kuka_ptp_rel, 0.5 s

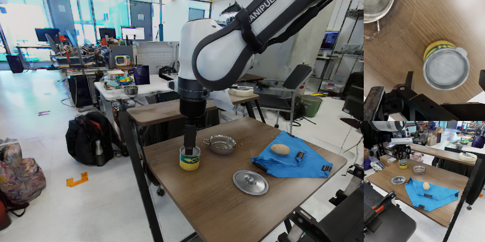R joints -6 56 25 -89 -32 139 -22, 661 183 70, 0 -1 -100, -83 56 0, 83. Camera 257 440 382, 79 -44 -43, -47 -88 4

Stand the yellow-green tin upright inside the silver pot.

PTP_REL {A1 0.88, A2 2.94, A3 -1.02, A4 1.79, A5 -0.74, A6 1.34, A7 0.27}
